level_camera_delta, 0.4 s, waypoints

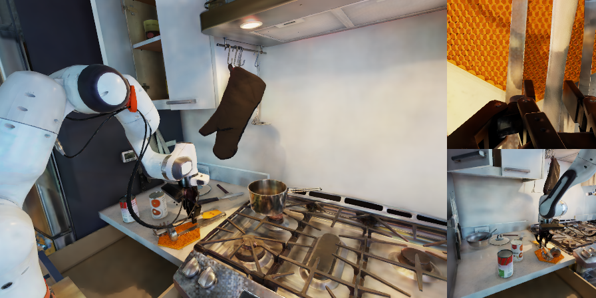R -180 526 855, -2 100 -1, -62 0 79, 32. Camera 563, -2 25 97, 100 8 0

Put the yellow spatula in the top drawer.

R506508510501500498468
